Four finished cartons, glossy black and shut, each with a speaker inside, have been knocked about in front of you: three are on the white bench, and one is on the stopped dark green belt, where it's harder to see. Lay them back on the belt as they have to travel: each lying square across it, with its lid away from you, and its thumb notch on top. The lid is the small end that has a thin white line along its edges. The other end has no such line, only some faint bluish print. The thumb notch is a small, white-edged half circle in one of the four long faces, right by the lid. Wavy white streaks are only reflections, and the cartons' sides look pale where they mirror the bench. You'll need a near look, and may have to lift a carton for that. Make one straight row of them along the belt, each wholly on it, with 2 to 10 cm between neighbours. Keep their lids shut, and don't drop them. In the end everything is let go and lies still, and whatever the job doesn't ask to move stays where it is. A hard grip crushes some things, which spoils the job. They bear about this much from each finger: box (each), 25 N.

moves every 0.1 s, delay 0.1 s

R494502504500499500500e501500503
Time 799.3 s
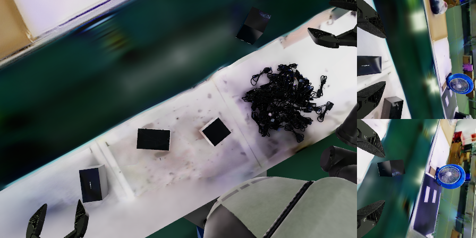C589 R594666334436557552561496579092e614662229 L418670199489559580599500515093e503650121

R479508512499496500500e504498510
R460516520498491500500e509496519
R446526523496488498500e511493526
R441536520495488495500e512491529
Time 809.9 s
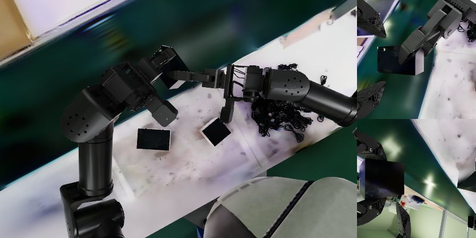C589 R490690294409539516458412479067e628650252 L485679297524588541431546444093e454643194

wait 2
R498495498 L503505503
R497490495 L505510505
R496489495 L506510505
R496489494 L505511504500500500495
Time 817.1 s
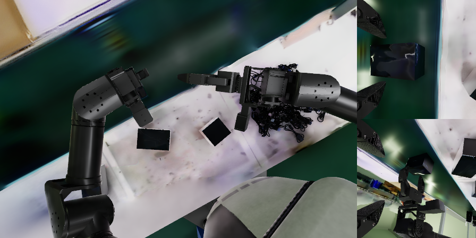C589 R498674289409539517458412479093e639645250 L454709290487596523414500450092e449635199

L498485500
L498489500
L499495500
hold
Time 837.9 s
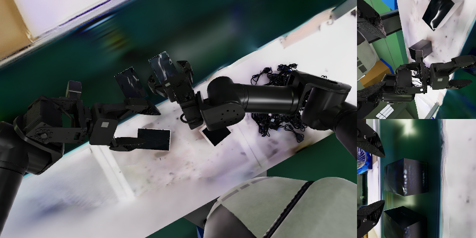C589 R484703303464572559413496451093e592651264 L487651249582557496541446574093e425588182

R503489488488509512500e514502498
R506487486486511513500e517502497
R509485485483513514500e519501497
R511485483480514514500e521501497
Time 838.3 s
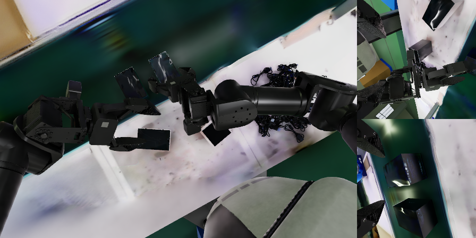C589 R485698297459576550410473467093e598651263 L487651249582557496541446574093e425588182

R515485482479515514500e523500496
R519486479477516513500e525500495
R523488476475516511500e525499495
R525489474474517509500e525498495
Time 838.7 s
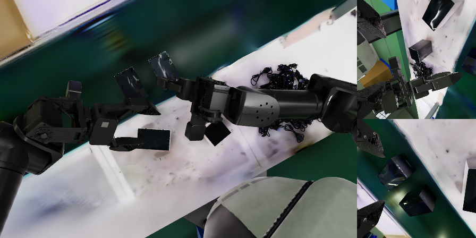C589 R492693289454582533413450502093e607651262 L487651249582557496541446574093e425588182

R527491471474516507500e524497495
R529493467474515505500e525496495
R532494464473514502500e524495496
R532495461474513500500e522494496
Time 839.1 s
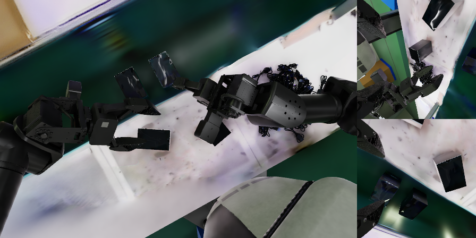C589 R504690276453587510422453542093e617650261 L487651249582557496541446574093e425588182

R532495461476512498500e521494496
R532496459477510497500e520494496
R530495461479508496500e518494496
R529495464482506495500e516494497
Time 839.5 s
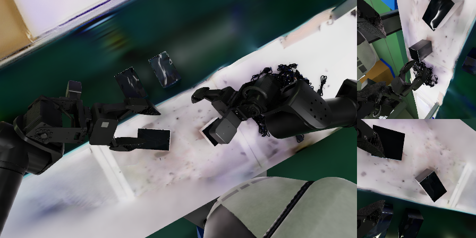C589 R518689259456589485430477567093e626647260 L487651249582557496541446574093e425588182

R525495468485505495500e513494497
R521496474488504496500e511495498
R516496481491503497500e509496498
R510498490495502498500e505498499
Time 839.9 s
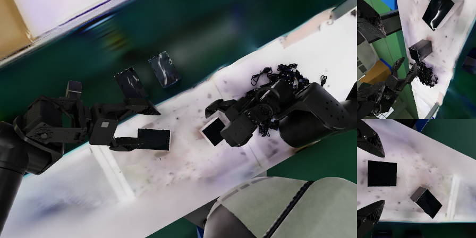C589 R528687247461587469433497575093e630645259 L487651249582557496541446574093e425588182

R504499496e502499499
hold
hold
hold
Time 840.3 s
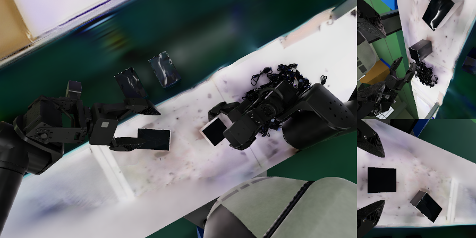C589 R530687245462586467434500575093e632645258 L487651249582557496541446574093e425588182

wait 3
R499506501
R499512501
R500515499
R500513499
R499513499
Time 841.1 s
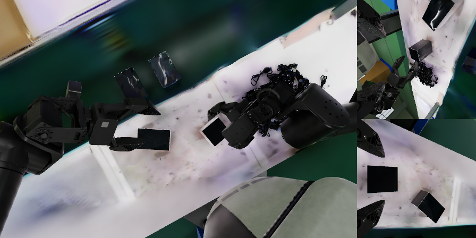C589 R529691245462587467434499575093e633645257 L487651249582557496541446574093e425588182

R498514499
R499515499
R500513498
R500513499
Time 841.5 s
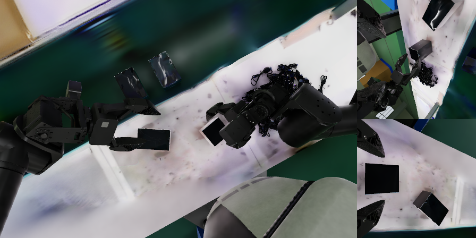C589 R529696245462587467434499575093e633646255 L487651249582557496541446574093e425588182

R499514499
R500515499
R500513499
R500509499
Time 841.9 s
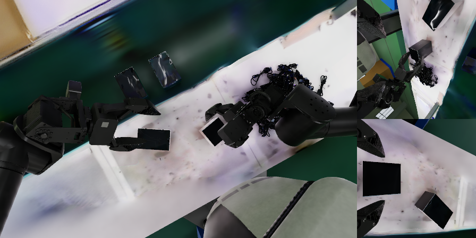C589 R529702245462587467434500575093e634646253 L487651249582557496541446574093e425588182

R500508499500501500494
R500509499500500500494
R500510499499500500487
R500507499499500500487
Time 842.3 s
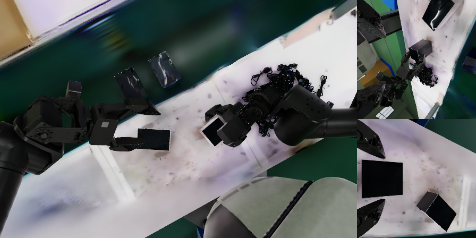C589 R529705245462587468435499576087e635647252 L487651249582557496541446574093e425588182

R500504499500500500487
R499501499500500500487
R500501499500500500487
R500501499500500500487
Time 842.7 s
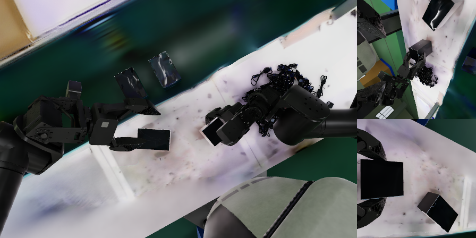C589 R529707245462587468435500576071e635647251 L487651249582557496541446574093e425588182

R500501499500500500487
R500495499500500499487
R500489499500500499494
R498484500500499501494
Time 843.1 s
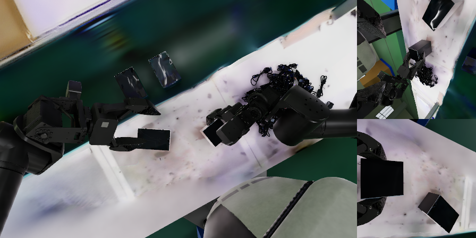C589 R530706245463587467435501576067e634647252 L487651249582557496541446574093e425588182

R497482501500499502494
R498485502500500501504
R498491502
R498496502
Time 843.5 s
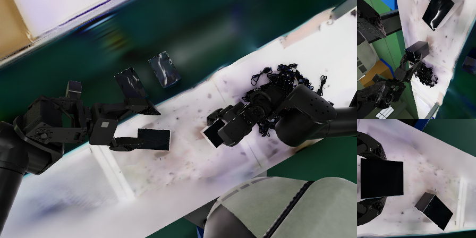C589 R529701245463586466434501576067e634647253 L487651249582557496541446574093e425588182

R499497502
R499497502
R498498502
hold
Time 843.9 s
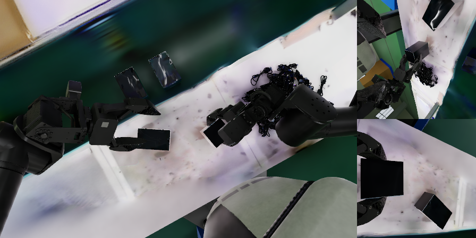C589 R529700245462586467434501576067e634646253 L487651249582557496541446574093e425588182

hold
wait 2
R499500502502499500500e500499502
R496499509507496502500e501495509
R492499517514492505500e502489517
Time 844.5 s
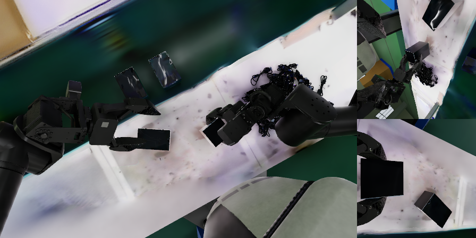C589 R528700246462587469433498575067e634646255 L487651249582557496541446574093e425588182

R488497525520488507500e503482524
R487494527524484508500e504477530
R487491528526482509500e505470532
R489490526526480509500e508465531
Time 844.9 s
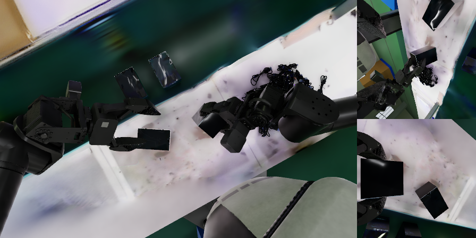C589 R522698256455588488423469556067e635638264 L487651249582557496541446574093e425588182

R493488522526478509500e510460528
R499488517524478509500e514456523
R506489511520478509500e517455516
R512491505516479508500e520456509
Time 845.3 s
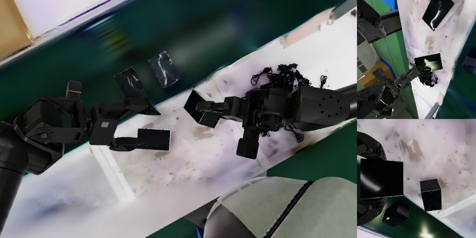C589 R519692264442582501419442514067e640622274 L487651249582557496541446574093e425588182

R518492501513482507500e520459502
R521493497509484506500e520464496
R522493492506487505500e519470492
R520494492504490505500e517476489
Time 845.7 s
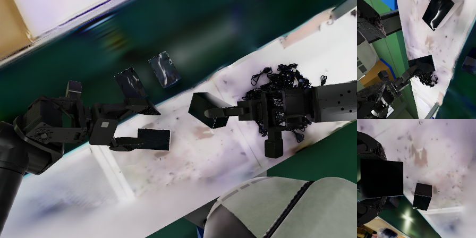C589 R526689262433574497427434483067e648606275 L487651249582557496541446574093e425588182

R517494490501492504500e515482489
R513495493500494503500e511488491
R507497497501497502500e506493494
R503499500e502497498
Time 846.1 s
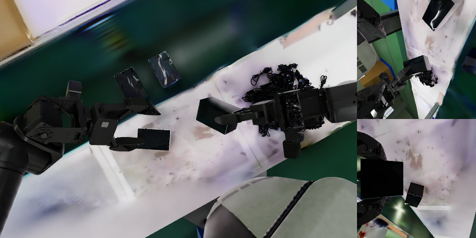C589 R532686258430570491434430474067e653599272 L487651249582557496541446574093e425588182

hold
hold
hold
hold
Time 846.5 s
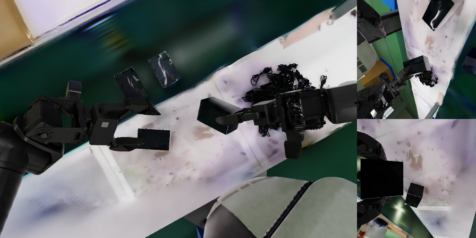C589 R532686258429570491434430473067e654599271 L487651249582557496541446574093e425589183

L506506503499499498500e501504504
L522523512495496494500e506516519
L543544520491494489500e514531536
L559560521489493487500e523545545
L567565516488492487500e529552542
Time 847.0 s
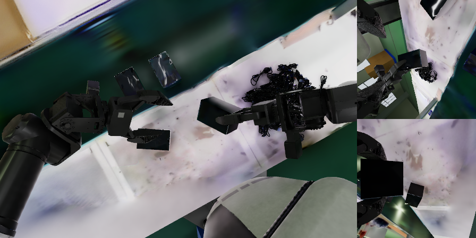C589 R532686258429570491434430474067e654598271 L499662257589546499528447580093e428597191

L563557509489493489500e530549532
L543538502493496493500e522534519
L519516500497499497500e511516508
L504504500
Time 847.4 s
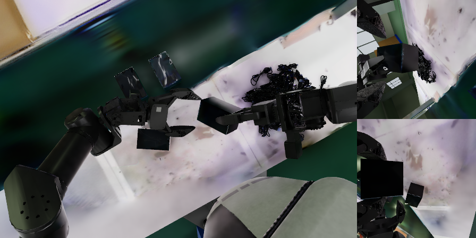C589 R532686258429570491434430474067e654598271 L519681261594534503514454588093e437612202

hold
hold
hold
R495498500 L506502500
R489496500 L512505499
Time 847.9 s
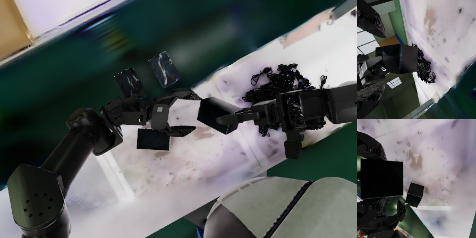C589 R532686258429570491434430474067e654599271 L520681261594534503514454588093e438613203

R487495499 L513506498
R487495500 L514504498500501499495
R486495500 L514504499501500499495
R487495500 L513505500500500500490
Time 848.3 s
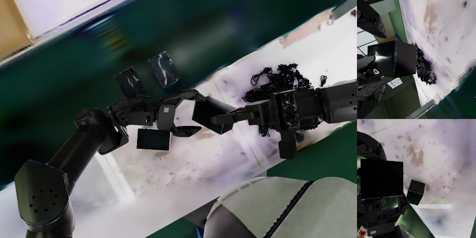C589 R527685258429570491434430474067e651600274 L524683261594533503514454587091e439615204

R491496499 L509503499500500500490
R494497500 L507501499500500500490
R497498500 L503501499500500500490
L501500499500501500490
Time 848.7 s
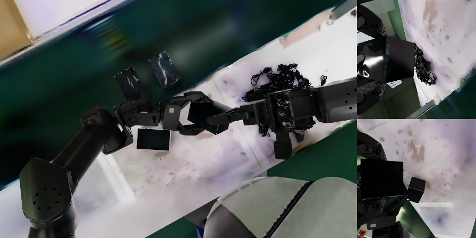C589 R524683258429570491434430474067e648601277 L527685261594533503514454587080e440615205

L501500500500501500490
L501500500500500500490
L501499500500500500490
L500499500500500500495
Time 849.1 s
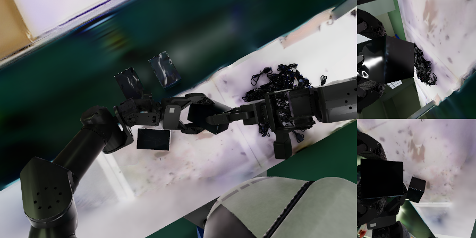C589 R524683258429570491434430474067e648601277 L528685261594533502514453587072e440615205

L500499500500500500495
L501499500500500500495
R500500500500500500526 L501499500500500500505
R500499500500500500526
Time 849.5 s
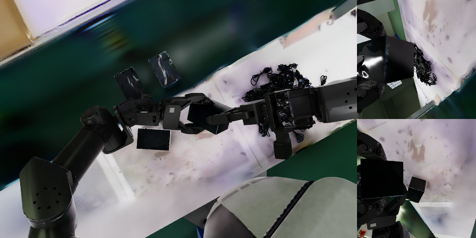C589 R524683258429570491434430474069e648601276 L528685261594534502514454587072e440615205

R505496500500500500521 L496504500
R510494501500500500509 L492508500
R510493502 L490510499
R509493502 L492508500
